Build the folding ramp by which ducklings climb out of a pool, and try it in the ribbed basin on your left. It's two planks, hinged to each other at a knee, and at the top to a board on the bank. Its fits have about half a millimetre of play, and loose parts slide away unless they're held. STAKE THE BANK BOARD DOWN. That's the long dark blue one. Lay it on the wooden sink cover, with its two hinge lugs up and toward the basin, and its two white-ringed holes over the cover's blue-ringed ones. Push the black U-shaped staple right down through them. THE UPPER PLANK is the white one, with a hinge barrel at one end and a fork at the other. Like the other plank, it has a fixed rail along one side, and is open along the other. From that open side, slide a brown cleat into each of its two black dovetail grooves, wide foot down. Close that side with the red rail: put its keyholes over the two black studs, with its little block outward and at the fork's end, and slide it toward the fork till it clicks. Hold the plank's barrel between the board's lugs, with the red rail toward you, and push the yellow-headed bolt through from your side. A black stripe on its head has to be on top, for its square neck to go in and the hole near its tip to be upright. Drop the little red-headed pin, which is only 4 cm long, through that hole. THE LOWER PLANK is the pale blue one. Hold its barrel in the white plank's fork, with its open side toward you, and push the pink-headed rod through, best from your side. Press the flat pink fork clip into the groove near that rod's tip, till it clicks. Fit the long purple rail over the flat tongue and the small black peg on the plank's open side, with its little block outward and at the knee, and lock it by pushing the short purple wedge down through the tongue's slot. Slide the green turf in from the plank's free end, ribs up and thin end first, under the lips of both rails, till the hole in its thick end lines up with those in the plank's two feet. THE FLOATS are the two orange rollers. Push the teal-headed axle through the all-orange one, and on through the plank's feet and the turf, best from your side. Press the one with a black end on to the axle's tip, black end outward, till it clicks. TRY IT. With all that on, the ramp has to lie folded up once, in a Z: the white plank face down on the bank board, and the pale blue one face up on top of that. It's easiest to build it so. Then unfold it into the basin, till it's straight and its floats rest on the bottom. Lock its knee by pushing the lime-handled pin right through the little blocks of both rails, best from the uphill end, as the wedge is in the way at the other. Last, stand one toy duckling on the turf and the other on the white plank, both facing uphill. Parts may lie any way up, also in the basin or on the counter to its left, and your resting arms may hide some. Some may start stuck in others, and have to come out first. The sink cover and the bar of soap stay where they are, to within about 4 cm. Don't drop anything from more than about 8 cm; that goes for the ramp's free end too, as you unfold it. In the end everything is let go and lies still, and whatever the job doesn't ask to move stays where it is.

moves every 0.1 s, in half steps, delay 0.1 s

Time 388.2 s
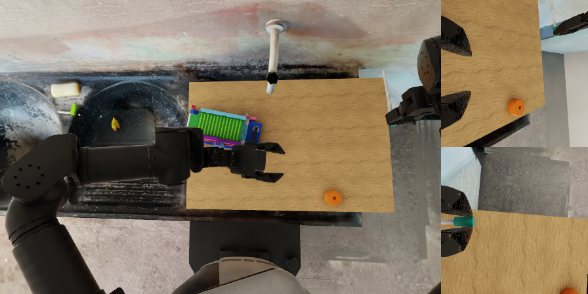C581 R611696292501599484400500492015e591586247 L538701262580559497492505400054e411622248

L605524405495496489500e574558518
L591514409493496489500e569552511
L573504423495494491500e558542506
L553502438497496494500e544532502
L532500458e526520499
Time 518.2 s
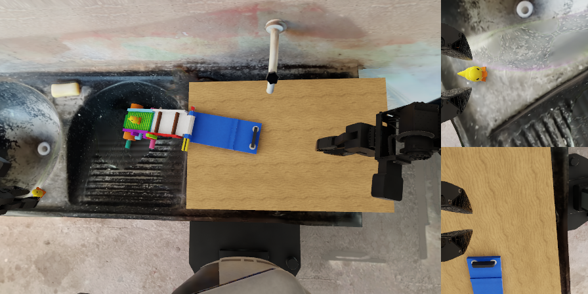C581 R556685272459591495410460519024e630618213 L328716239500600503588501453041e379587207

L502516502
L498520502
L500516500
L500506500
L498500502500500500460
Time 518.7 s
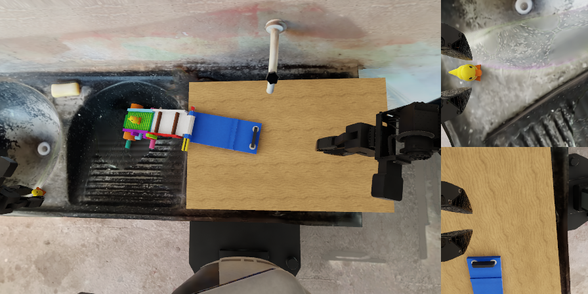C581 R556685272459591495410460519024e630618213 L329720239500600503588501453041e378591207

L498500502500500500460
L500500500500500500469
L500500500500500500475
L500500500500500500475
L500500500500500500475
L500488500
L500478500
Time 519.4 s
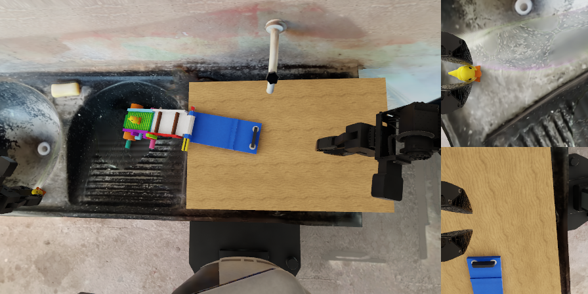C581 R556685272459591495410460519024e630618213 L328719239500600503588501453026e379589207

L500456502
L500440502
L498430502
L498430500
L500458500
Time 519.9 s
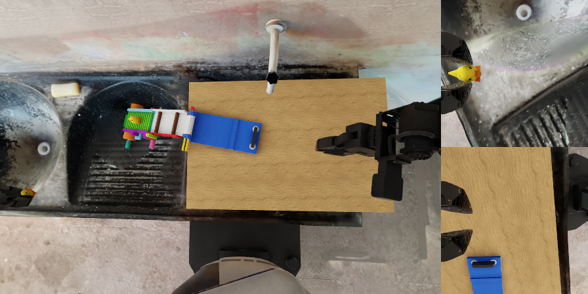C581 R556685272459591495410460519024e630618213 L328707239500600503588501453026e381582207

L500484502
hold
hold
hold
L505498511502504500490e501498504
L515494540504512501490e506500515
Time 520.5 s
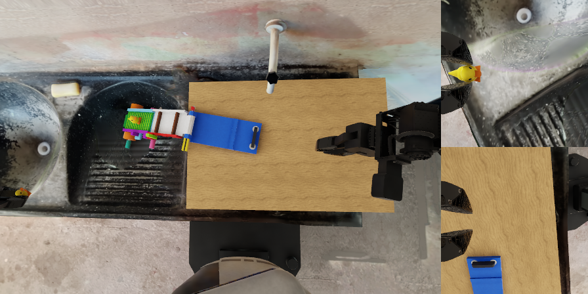C581 R556685272459591495410460519024e630618213 L329703240500600504588502452026e384579208

L532490581504524499490e512502530
L555488622508538497490e516506546
L583492648511548493490e523508557
L617498657508556489490e529516568
L651508657508562487490e533522573
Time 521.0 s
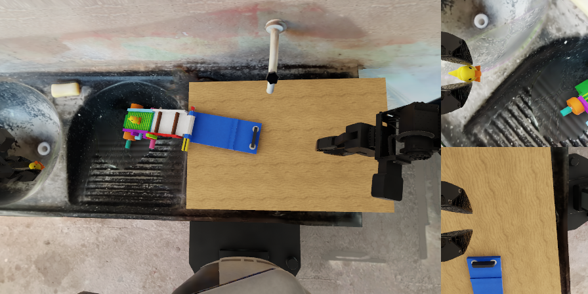C581 R556685272459591495410460519024e630618213 L343701265506599508570502429026e387580216

L682518649508566483490e538528576
L709528626505568478490e540538576
L723534600503566476490e543546572
L728534572502562472490e542550566
L718532543500556472490e539552558
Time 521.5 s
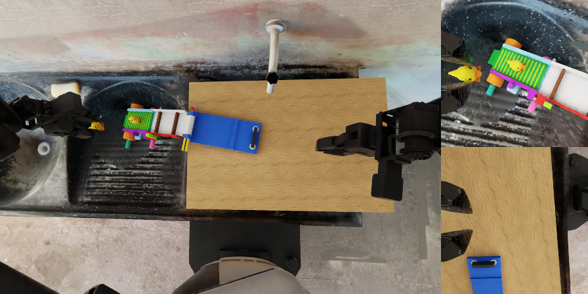C581 R556685272459591495410460519024e630618213 L398708298531595502513498401026e397589235

L695528522501548474490e536550547
L664520508501540476490e532544536
L623514498500530482490e523536527
L573508498500516488490e514524516
L530502500499506494490e505512507
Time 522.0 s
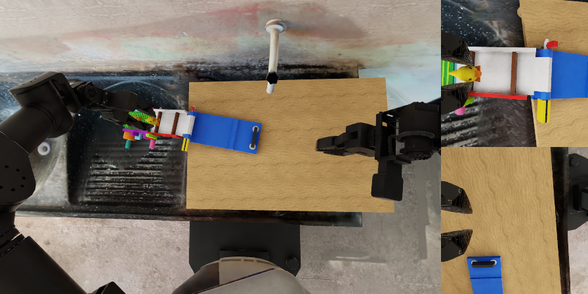C581 R556685272459591495410460519024e630618213 L434712300546588490481498402026e404598244

L506500503
hold
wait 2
L500502500
L500504500
L502506500
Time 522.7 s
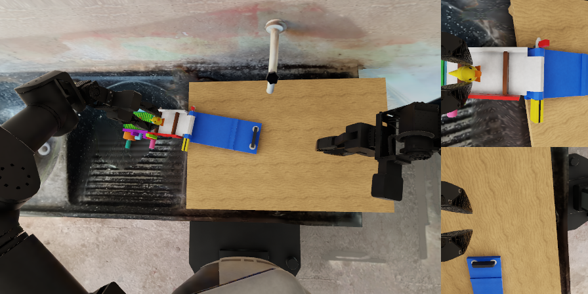C581 R556685272459591495410460519024e630618213 L435713300547588489481498402026e405600245

L502506502
L502504502
L504502503
L504504503
L504504503
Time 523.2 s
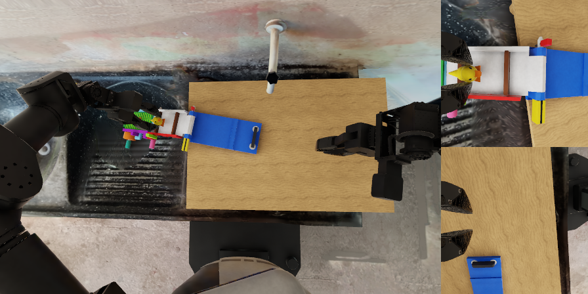C581 R556685272459591495410460519024e630618213 L435714300546588489481498402026e405600245

L504504503
L504504503
L504504503
L506504501
L506502501
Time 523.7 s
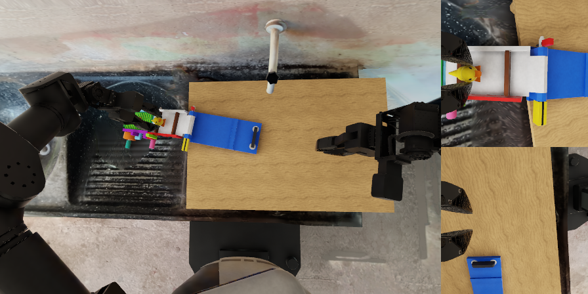C581 R556685272459591495410460519024e630618213 L436715300546588489481498402026e405601245

L506504501
L504504501
L504504501
L504504501
L504504501
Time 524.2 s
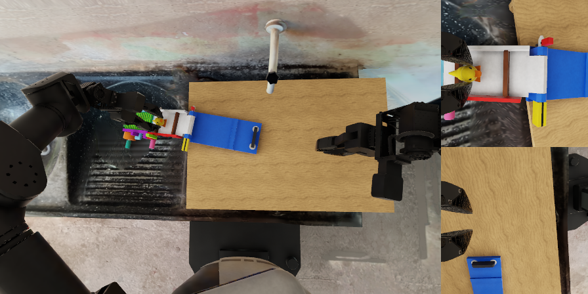C581 R556685272459591495410460519024e630618213 L436716300547588489481498402026e406602246

L504504501
L504504501
L504502501
hold
L500500500
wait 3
L500500500500500500514
L500500500500500500509
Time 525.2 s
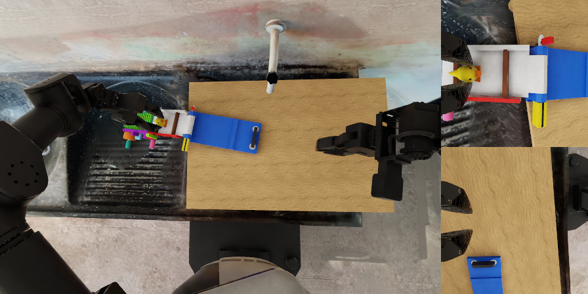C581 R556685272459591495410460519024e630618213 L437716300547588489481498402026e406602246

L500500500500500500507
hold
hold
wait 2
L500472500
L500444500
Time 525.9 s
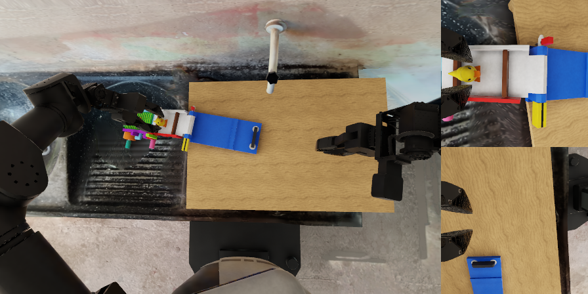C581 R556685272459591495410460519024e630618213 L437715300546588489480498402034e405599245

L497416504
L496404501
L498398502
L498398502
L498438502
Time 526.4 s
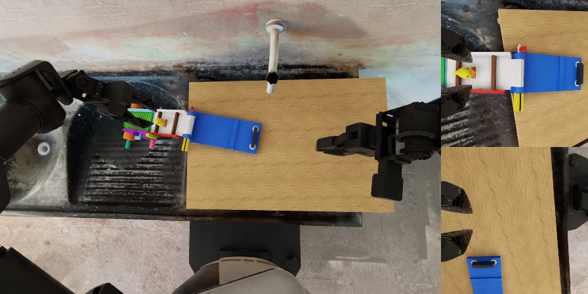C581 R556685272459591495410460519024e630618213 L437691300547588489480498402034e404587240

L497480504
L497502496
L496502497
hold
hold
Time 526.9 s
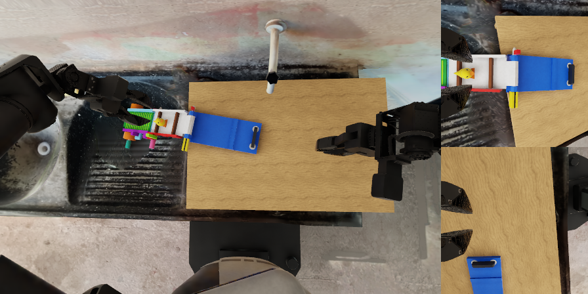C581 R556685272459591495410460519024e630618213 L437689300547588489480498402034e403583238

hold
hold
hold
hold
hold
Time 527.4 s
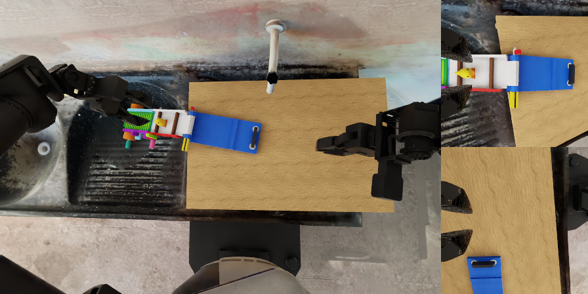C581 R556685272459591495410460519024e630618213 L437689300547588489481498402034e403583238

hold
hold
hold
hold
hold
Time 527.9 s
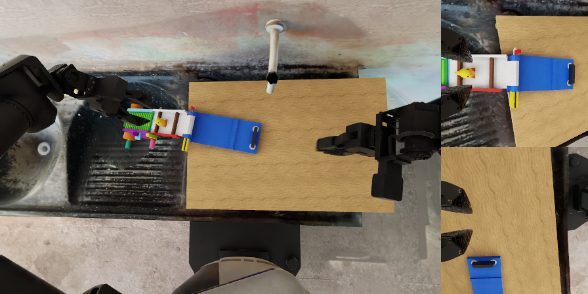C581 R556685272459591495410460519024e630618213 L437689300547588489481498402034e403583238

done
